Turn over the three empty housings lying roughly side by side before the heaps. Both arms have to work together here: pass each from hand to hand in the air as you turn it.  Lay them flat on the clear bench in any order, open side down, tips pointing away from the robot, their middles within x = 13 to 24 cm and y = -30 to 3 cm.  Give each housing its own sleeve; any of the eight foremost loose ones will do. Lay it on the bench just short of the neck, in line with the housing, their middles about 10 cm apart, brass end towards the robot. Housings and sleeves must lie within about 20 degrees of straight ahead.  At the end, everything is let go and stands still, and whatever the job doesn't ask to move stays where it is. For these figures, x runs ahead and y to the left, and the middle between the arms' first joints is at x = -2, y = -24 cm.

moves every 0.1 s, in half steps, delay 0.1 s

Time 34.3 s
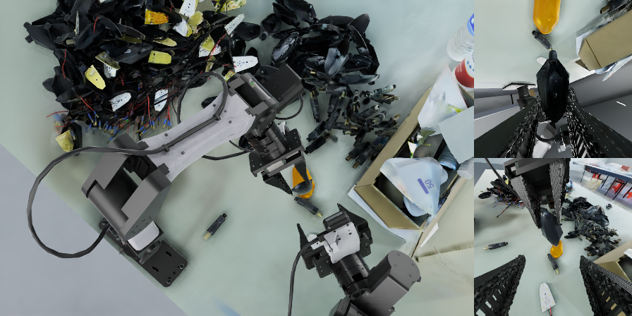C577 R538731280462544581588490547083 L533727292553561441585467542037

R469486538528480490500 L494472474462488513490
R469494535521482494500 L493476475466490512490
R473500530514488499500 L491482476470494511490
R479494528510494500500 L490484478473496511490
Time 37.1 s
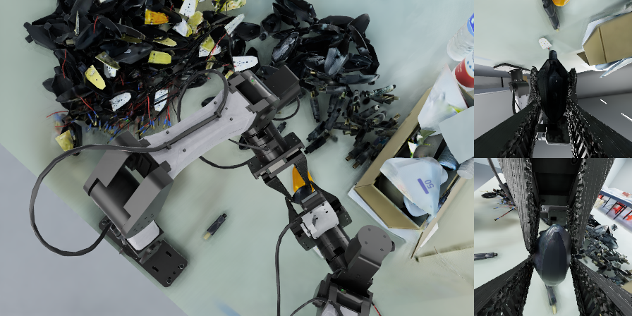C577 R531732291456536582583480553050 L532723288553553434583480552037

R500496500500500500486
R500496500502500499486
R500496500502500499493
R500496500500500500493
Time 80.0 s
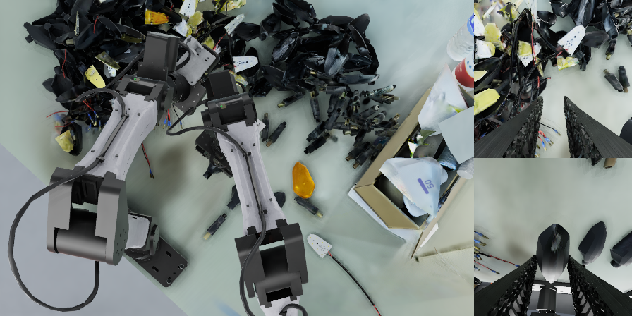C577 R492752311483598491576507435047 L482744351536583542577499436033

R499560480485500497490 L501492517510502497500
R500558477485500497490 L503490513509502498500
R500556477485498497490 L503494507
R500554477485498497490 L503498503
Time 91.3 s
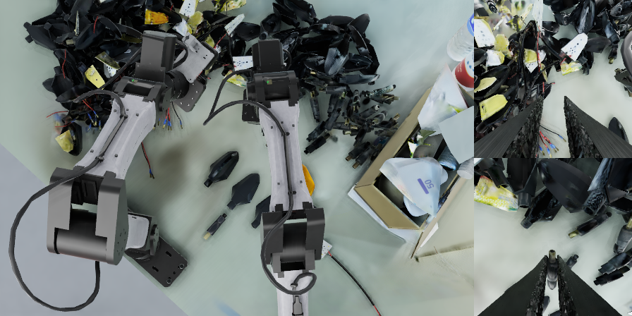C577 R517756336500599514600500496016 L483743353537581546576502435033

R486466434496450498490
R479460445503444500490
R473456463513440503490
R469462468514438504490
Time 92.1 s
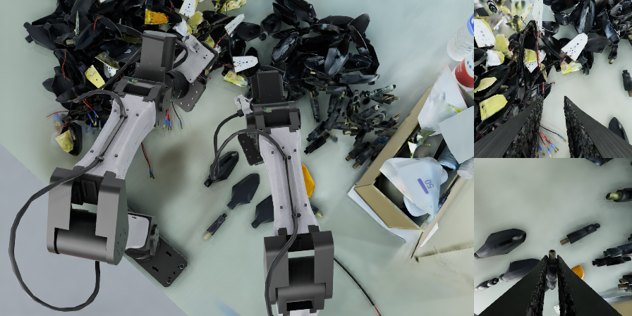C577 R515754314497600505589500546016 L483743353537581546576502435033

R469470461509436505490
R469472458509438505490
R468474454509438505490
R468476454507436505490
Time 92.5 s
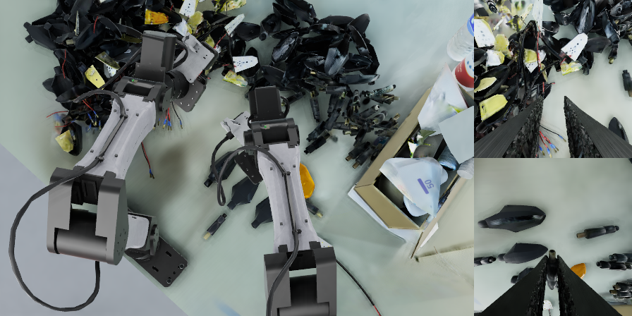C577 R513752306494600505573501569016 L483743353537581546576502435033

R469476455507436505490
R471478454507436505490
R471482449507436505490
R470482447505436506490 L514502492497498503500
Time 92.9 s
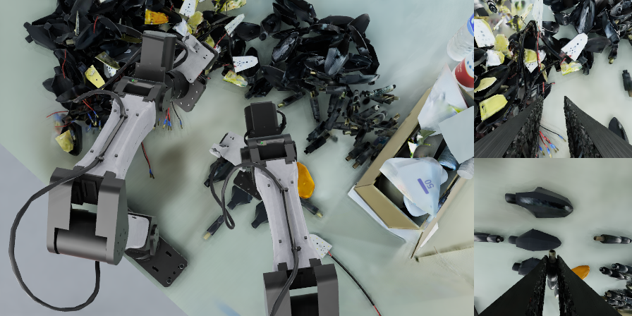C577 R511751297492600503546501589016 L483743353537581546576502435033

R470484450505438506490 L526506484493498503500
R471486454505442506490 L547512470488494507500
R472488456504446505490 L560516459483492511500
R474488462504452505490 L557514462483488514500
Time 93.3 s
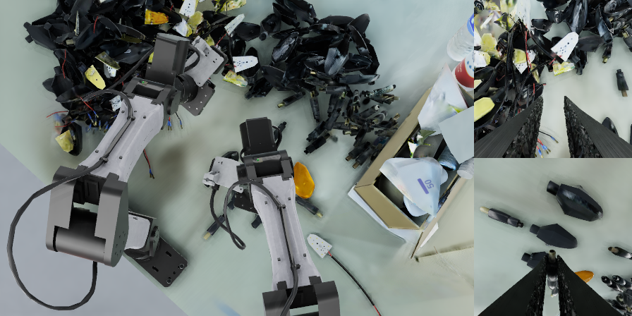C577 R509751291491600501524501597016 L490744349536583542574501433033

R477488465504456505490 L551516464481484515500
R478488464502458506490 L552516469481480515500
R479488461502458506490 L556524465480480516500
R481488469502468506490 L534526475481482515500
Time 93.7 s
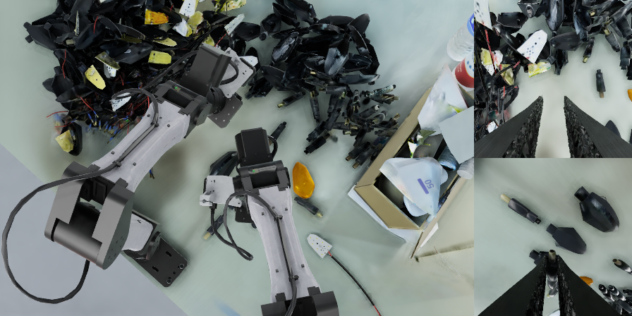C577 R508752286491600500505501600016 L502745341532588535575500434033

R479488468502468506490 L533526474481482515500
R478490466502466506490 L539526471481480518500
R477490459501462504490 L555528463479482519500
R479490468499470506490 L540524470483486517500
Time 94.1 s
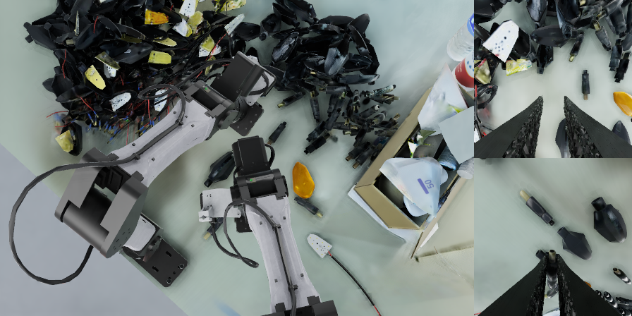C577 R507752282491600499490500600016 L511747336525592529578498437033

R481490467499468506490 L532526469483484517500
R481492461499464506490 L535526467481482521500
R481492454498462504490 L544528465481484521500
R477490449499454506490 L541528465482488519500
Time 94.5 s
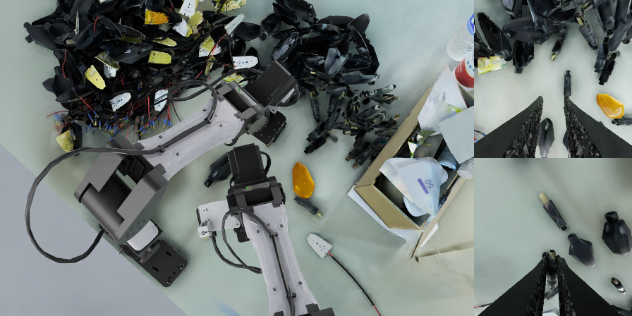C577 R506752277492600497475501597016 L521749330520595522580497440033

R478490444499448506490 L523526468485486520500
R477494436498444504490 L505522483490488516500
R477494434498440504490 L495520491494490515500
R479500439498444504490 L487518497496492514500
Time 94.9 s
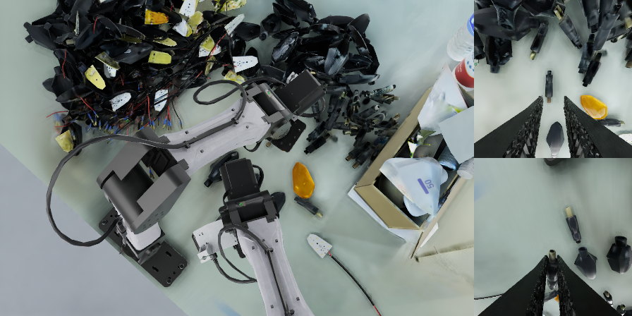C577 R503752269492600495449500586016 L525750327516597518582497443033

R483506444497448503490 L487516500497494513500
R487520459497462503490 L491516502498496510500
R490526472498474504490 L491516502498496510500
R493526482500482503490 L493514501499498508500
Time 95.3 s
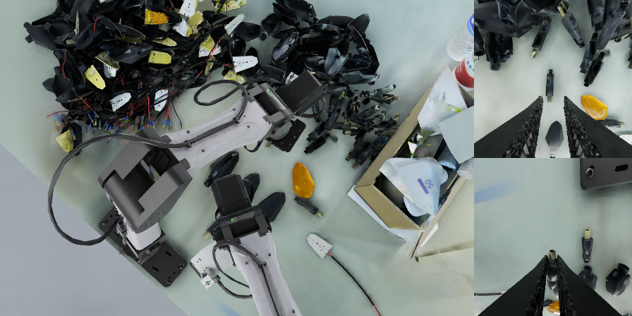C577 R503755264494600493435501576016 L524751327514598517583498444033

R491516489500488503490 L494508499499498506500
R491514492500492503490
R492516491497494503490
R496522488496496501490
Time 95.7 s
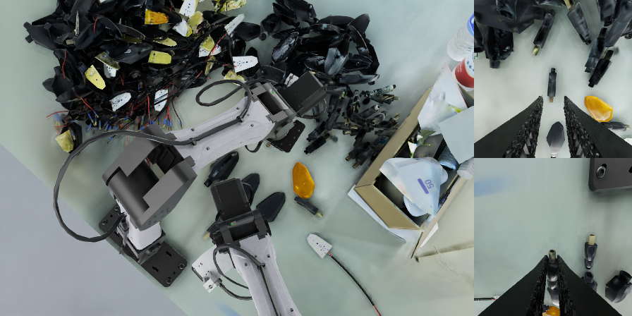C577 R502757264493600495433499574016 L524752327511598517583500445033

R494524487494496502490
R496524485493496501490
R496524485493496501490
R497524484493496501490
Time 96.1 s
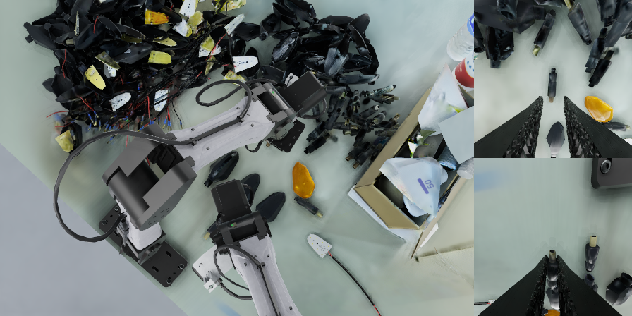C577 R502759265493600496432498574016 L524752327511598517583500445033

R496520483491496502490
R496516483490498500490
R496512483490498500490
R496510483491498502490
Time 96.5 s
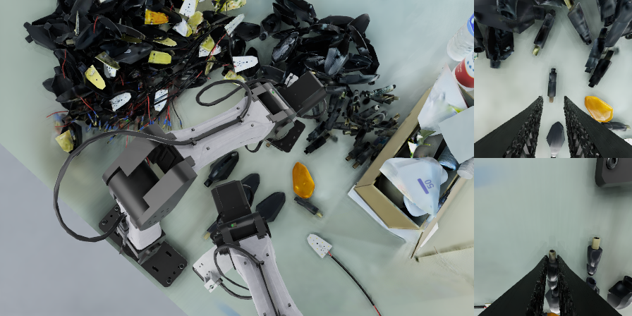C577 R502761265493600496432498573016 L524752327511598517583500445033

R496508483493498501490
R496508483491498502490
R497508484493498501490
R497506487493498501490
R498504488
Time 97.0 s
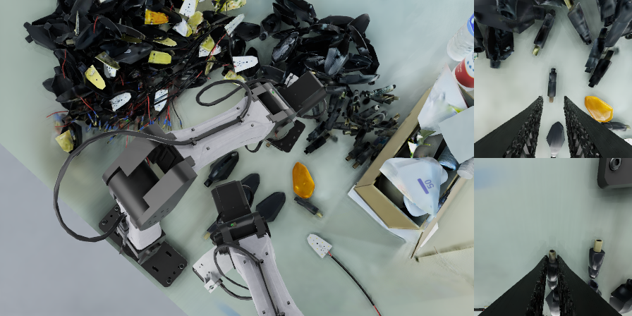C577 R502762264492600494432499573016 L524752327511598517583500445033

R498500491
R501500492
R502500493
R502500493
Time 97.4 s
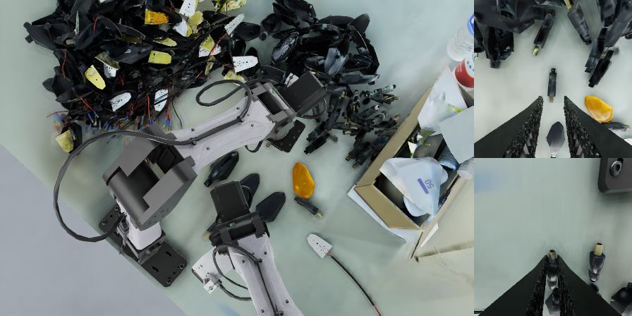C577 R502762263492599493431499573016 L524752327511598517583500445033

R503500495
R503498495
R502500496
hold
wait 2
